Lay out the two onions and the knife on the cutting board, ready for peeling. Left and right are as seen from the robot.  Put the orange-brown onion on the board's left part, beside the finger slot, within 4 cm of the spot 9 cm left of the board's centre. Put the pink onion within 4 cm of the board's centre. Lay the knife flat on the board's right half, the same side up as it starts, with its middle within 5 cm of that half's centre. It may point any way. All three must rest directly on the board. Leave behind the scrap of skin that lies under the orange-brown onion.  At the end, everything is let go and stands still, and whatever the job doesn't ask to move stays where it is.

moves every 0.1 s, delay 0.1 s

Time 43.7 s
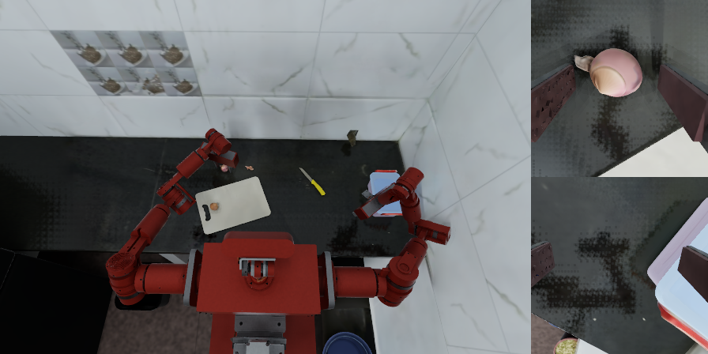C563 R600774353498597523581488557094e639752324 L449801414502600508593501464062e409736354

L500502500500500500465
L500501499500500500480
L500501499500500500491
L500500500500500500491
L500500500500500500491
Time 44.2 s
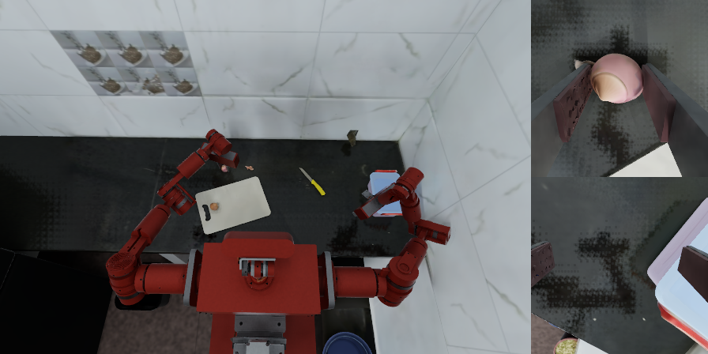C563 R600774353498597523581488557094e639752324 L450801414502600508593501464036e410736354

L500490500
L500479499
L501473498
L502472496
L501483498
L500495500
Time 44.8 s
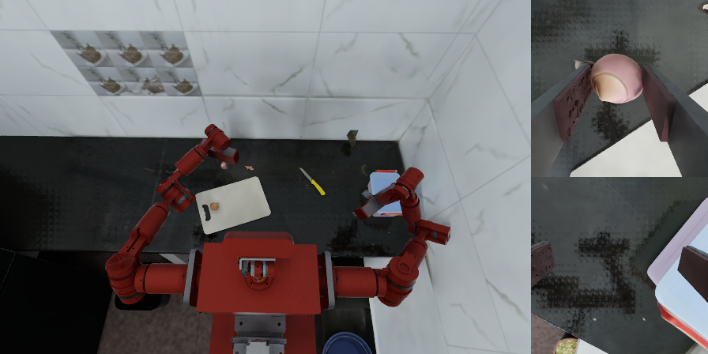C563 R600774353498597523581488557094e639752324 L450790413502600509593501463036e409733355

hold
hold
L502498492
L505496483
L507495473
L509495465
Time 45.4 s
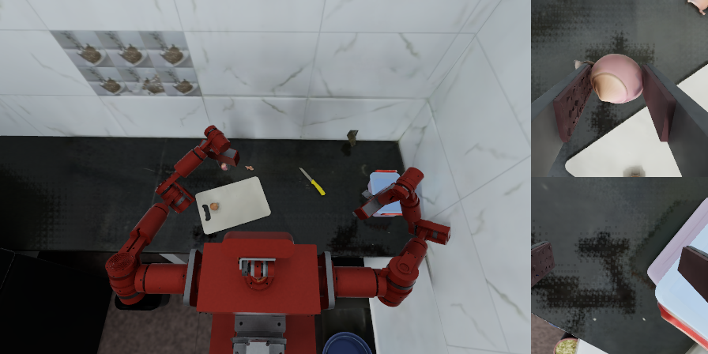C563 R600774353498597523581488557094e639752324 L452788406503600509593501464036e408737354

L511496456
L513497450
L514500447
L515502445
L513511451
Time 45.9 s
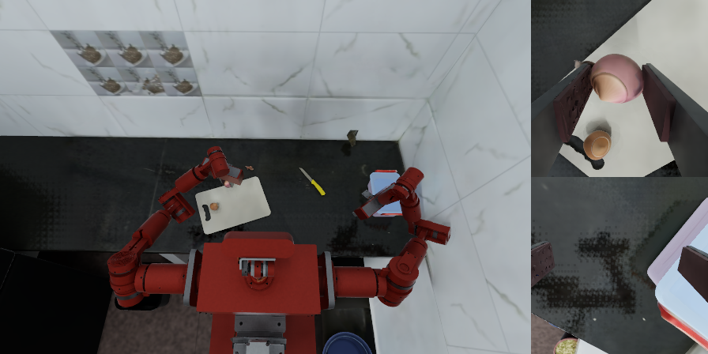C563 R600774353498597523581488557094e639752324 L459787380502600508593501464036e408749349

L511518458
L507524475
L504528489
L501522496
L499515498
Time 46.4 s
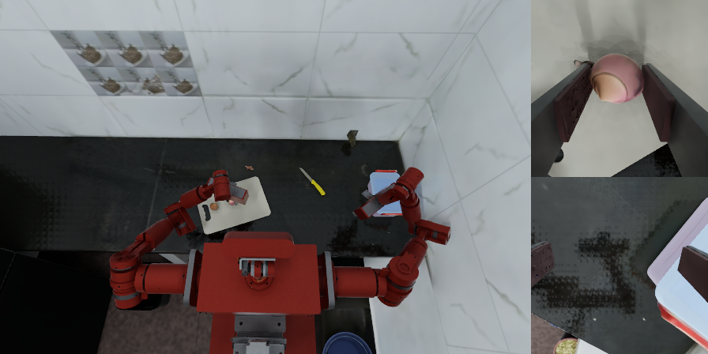C563 R600774353498597523581488557094e639752324 L462799368502600508593501464036e410759343

L499508500500499500523
L500503500500499500523
L501500500500500500511
Le503503497
Le503504497
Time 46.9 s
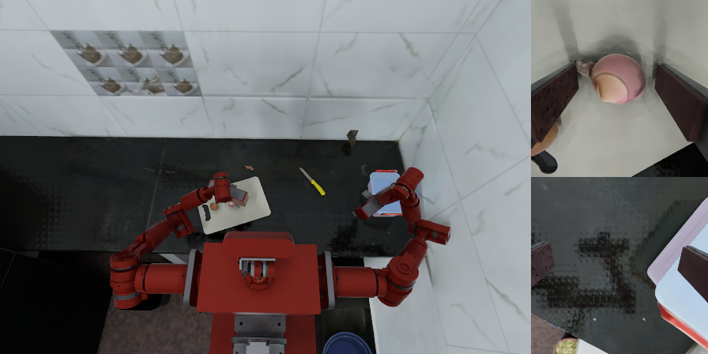C563 R600774353498597523581488557094e639752324 L462800368502600509593501464059e409761342

hold
hold
hold
R493500509500500500495 L499488500
R486499517500500500495 L499475500
R476500528500500502488 L490463507501500499500
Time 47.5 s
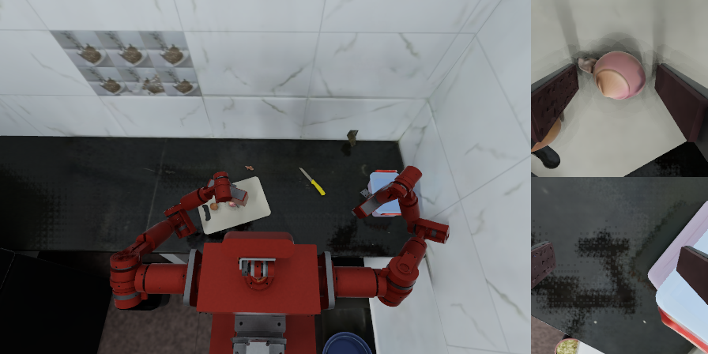C563 R597774356498597522582489557090e636752327 L461796368502600508593501464059e408760343

R468502536500500503490 L479457513
R463507538500500504485 L463469521502498499500
R460510538500500504488 L451483527503498499500
R460515536500500504485 L446493528503498500500e451490505
R459518535501500505488 L449496528503498500500e452491501
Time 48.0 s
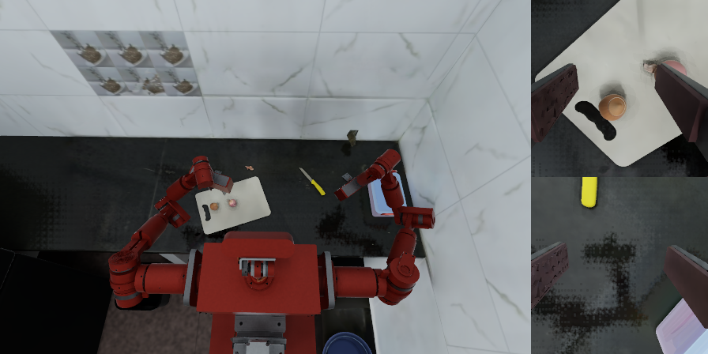C563 R579779376491597522582495557065e625752335 L441782379503599511594501467059e399753347

R462523530500501505494e467518503 L459498522502498500500
R464527526500501504500e465521500 L469500516
R471525516500500503500 L485500508
R480521509500500502500 L496500503
R491511504
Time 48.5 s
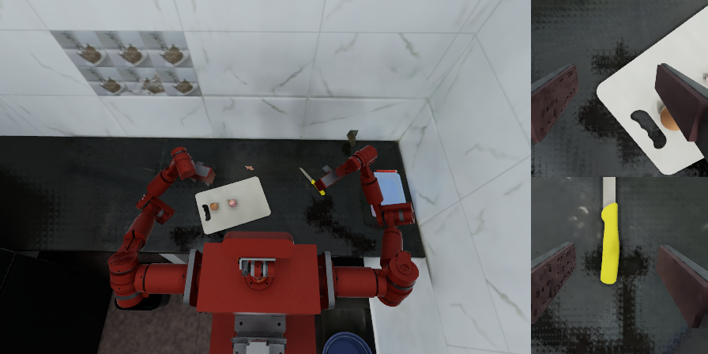C563 R563790389485596524583500556060e613758336 L428782386503599513595501469059e386750347

R498503501e494505498
Re496503499
hold
hold
hold
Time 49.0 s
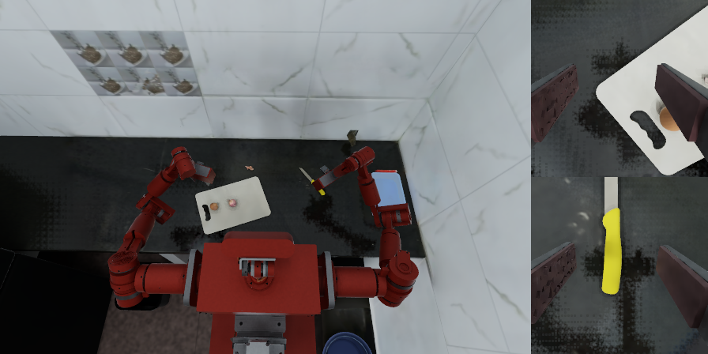C563 R562791389484596524583500556060e611760335 L428782386503599513595501469059e386750348

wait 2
R496508501
R492515502
R492521503500501500486
R494524505500501500486e490515491
R496520504500500500488e490513491
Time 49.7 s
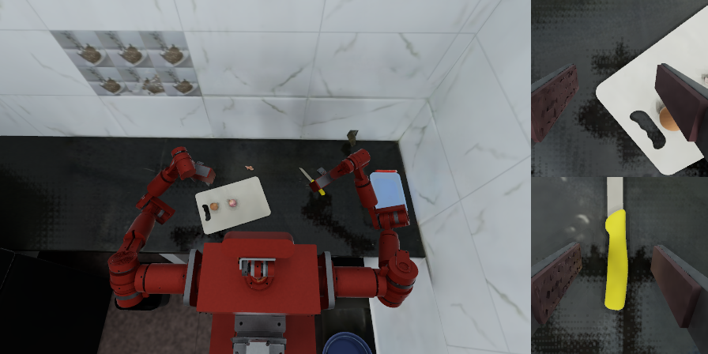C563 R560799391485596524584500555048e610763334 L428782386503599513595501468059e386750348

R497514502499500500492
R499507501500500500464
R499502501500500500466
R500501500500500500481
R500500500500500500489
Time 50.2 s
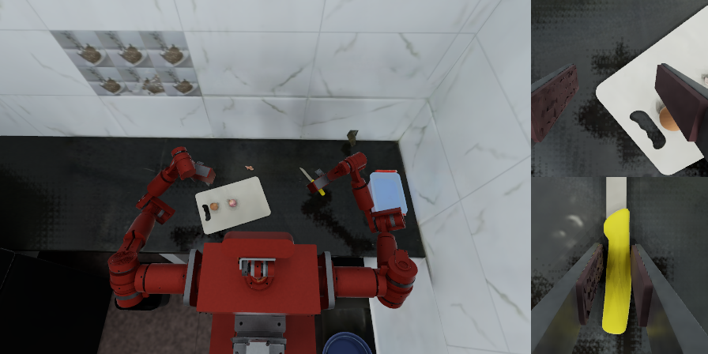C563 R559803392484596523584500555019e607765332 L428782386503599513595501468059e386750348

R500500500500500500489
R500500500500500500489
R498491499
R495481498
R486481497
R479485496e477497506
R486492497e483500502
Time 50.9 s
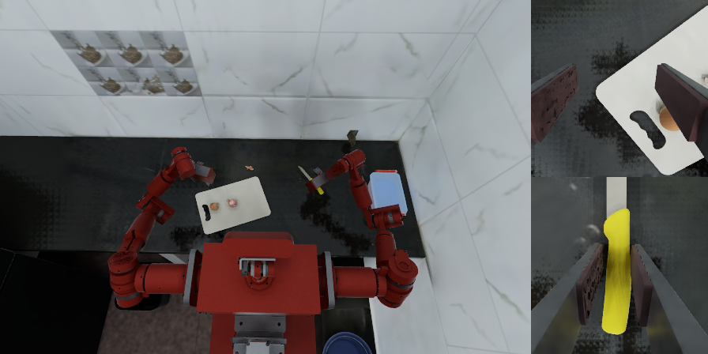C563 R554796390485596523584500555019e604763335 L428782386503599513595501468059e386750348

R496497499
hold
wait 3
R490500497
R481499493
R469499489
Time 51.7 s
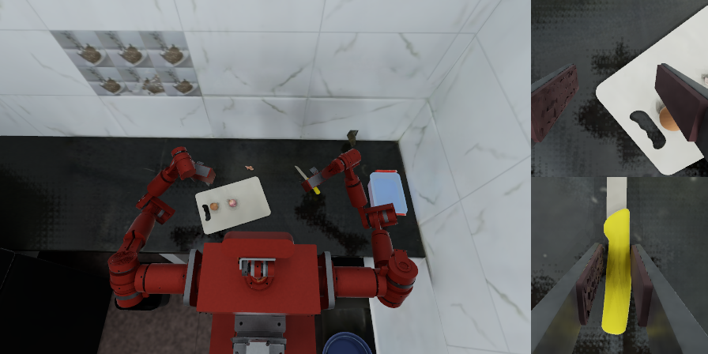C563 R549795389484596523584500555019e596763335 L428782386503599513595501468059e386750348

R461499487
R450498483e457503497
R444498480e451502494
R440499478
R441499479
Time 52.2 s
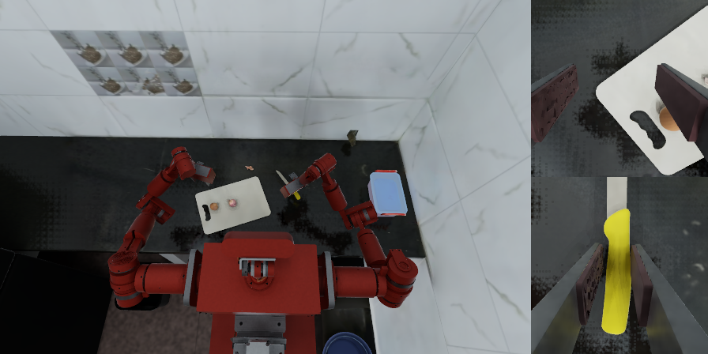C563 R523795380485596523584500555019e578763334 L428782386503599513595501468059e386750348

R441499480
R441500480
R443502480
R446503480
R458508484
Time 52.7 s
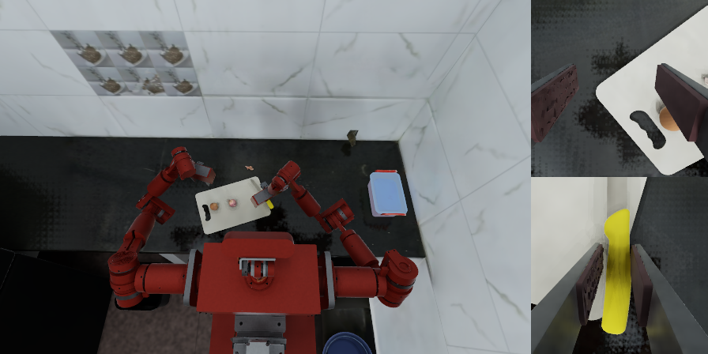C563 R493796370485596523584501555019e558759331 L428782386503599513595501468059e386750348

R468512488
R485513496
R496513500
R500508500500500500519
R500503500500500500519
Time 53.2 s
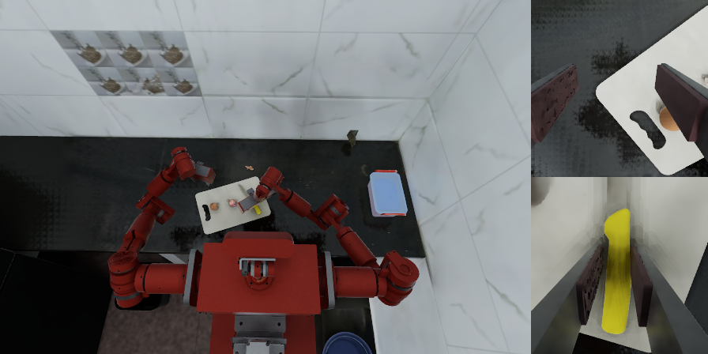C563 R484802368484596523584500555027e555755332 L428782386503599513595501468059e386750348

R500500501500500500510
hold
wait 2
R502491497
R503481495
R508468493
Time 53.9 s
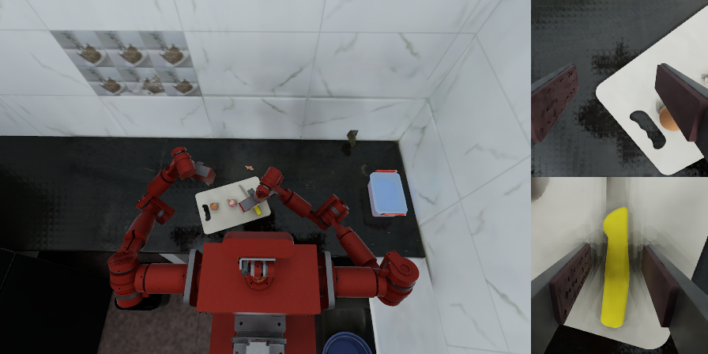C563 R485798367485596523583500555037e555755333 L428782386503599513595501468059e386750348

R513459491
R526467493
R538478496e517508504
R535490498e517512500
R527498499
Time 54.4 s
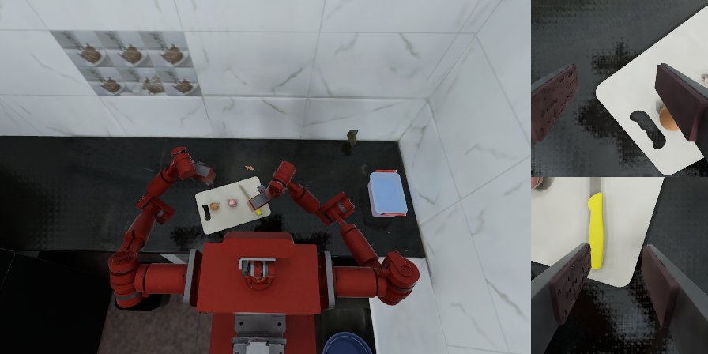C563 R499784363484596523583500555037e559753336 L428782386503599513595501468059e386750348

R514500500
R504500501
hold
hold
hold
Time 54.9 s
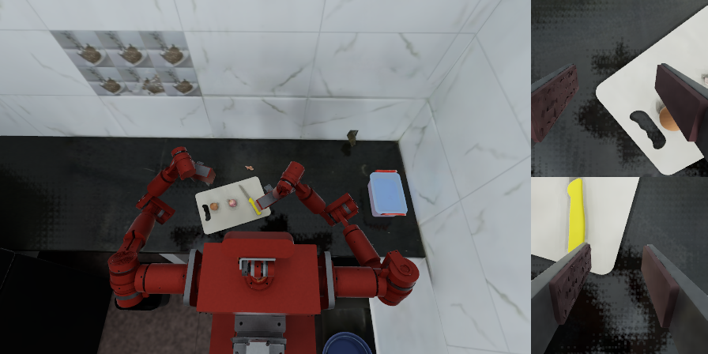C563 R503784364485596523584500555037e563755336 L428782386503599513595501468059e386750348

hold
hold
hold
hold
hold
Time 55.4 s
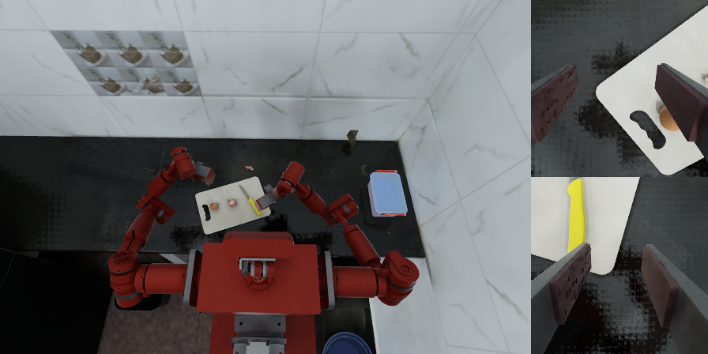C563 R503784364485596523584500555037e563755336 L428782386503599513595501468059e386750348

hold
hold
hold
hold
hold
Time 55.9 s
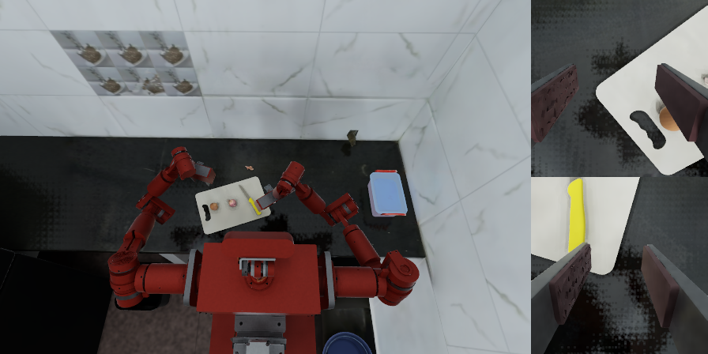C563 R503784364485596523584500555037e563755336 L428782386503599513595501468059e386750348

done
